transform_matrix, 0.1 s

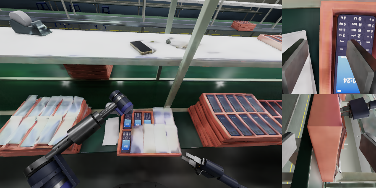R 335 -288 26, 53 85 0, 0 0 100, 68. L 611 114 81, 26 -1 -97, -4 -100 0, 40. Camera 203 37 754, 67 -8 -74, -6 -100 5
right matrix: -0.846 0.001 0.533 0.335 0.533 -0.003 0.846 -0.288 0.003 1.000 0.002 0.026; gripper: 0.068
left matrix: 0.965 -0.045 0.259 0.611 -0.042 -0.999 -0.015 0.114 0.259 0.003 -0.966 0.081; gripper: 0.040

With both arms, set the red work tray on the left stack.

right matrix: -0.841 -0.010 0.542 0.338 0.542 -0.002 0.841 -0.280 -0.008 1.000 0.007 0.026; gripper: 0.067
left matrix: 0.965 -0.052 0.259 0.615 -0.049 -0.999 -0.016 0.114 0.259 0.003 -0.966 0.076; gripper: 0.030
